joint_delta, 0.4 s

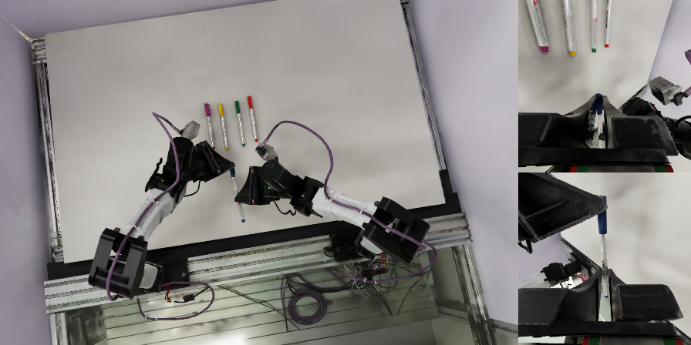R joints 50 87 37 9 -15 62, 183 26 76, 28 72 -63, 4 -67 -74, 9. L joints -27 91 41 5 25 -51, 278 48 75, 37 -68 -63, 6 -66 75, 13. Camera 15 5 1390, 17 -3 -99, -16 -99 0

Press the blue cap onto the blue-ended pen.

R475501499502498497491 L475500499501498498487
